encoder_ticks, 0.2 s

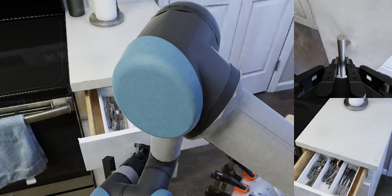R joints -168 -30 115 -160 -157 -1, 479 5 -134, 9 -93 -37, 34 -32 89, 12. Camera 199 470 584, 40 -63 -66, -85 -53 0
136,1711,3360,233,256,2042,12

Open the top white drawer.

159,1700,3372,273,266,2087,0
